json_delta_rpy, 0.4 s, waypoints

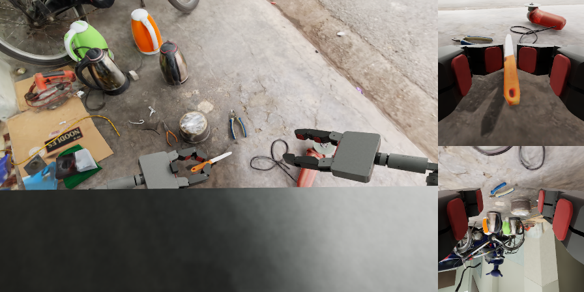R 499 -321 181, 42 71 -57, -86 51 0, 106. L 458 43 99, 36 -85 -38, -93 -37 -5, 2. Base. Camera 139 1 989, 41 -1 -91, -1 -100 0

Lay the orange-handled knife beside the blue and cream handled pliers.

{"right": {"position": {"x": -0.4, "y": 0.9, "z": -0.6}, "rotation": {"roll": 0.1, "pitch": 0.0, "yaw": 0.0}}, "left": {"position": {"x": -0.8, "y": 0.3, "z": -0.6}, "rotation": {"roll": 0.0, "pitch": 0.1, "yaw": 0.0}, "grip": 0.00}, "base": {"forward": 9.0, "left": -2.7, "turn_left": -1.0}}
